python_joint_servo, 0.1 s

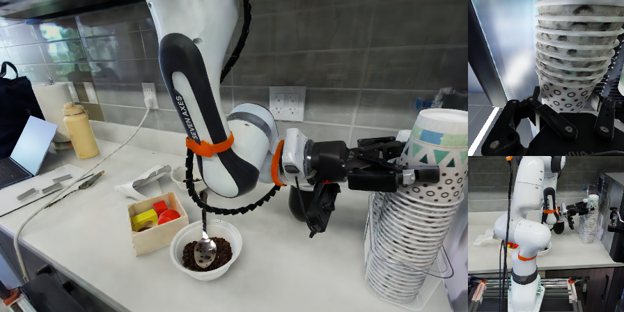R joints -28 22 12 -133 -113 81 155, 457 -401 273, 0 -97 24, 100 1 5, 76. Camera 59 -323 425, 76 50 -41, 53 -85 -4
arm.servo_j([-0.485, 0.385, 0.211, -2.315, -1.964, 1.409, 2.713])
arm.gripper.move(0.076)

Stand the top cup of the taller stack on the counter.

arm.servo_j([-0.503, 0.394, 0.223, -2.312, -1.979, 1.411, 2.732])
